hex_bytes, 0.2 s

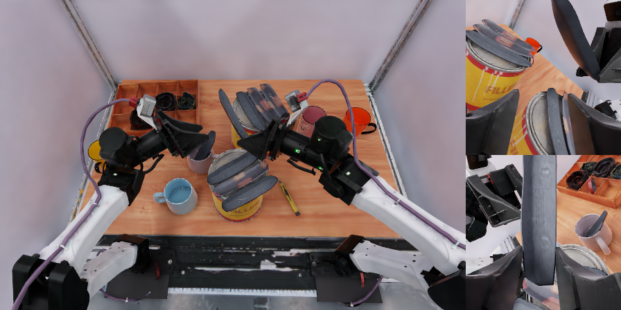R 26 532 356, -85 7 53, 46 58 67, 36. L -93 547 392, 85 -13 51, 38 -50 -77, 59. Camera 854, -1 86 51, 100 2 0

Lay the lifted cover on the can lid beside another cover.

7F788E86870F75479AFFF72D70B81489378D905531
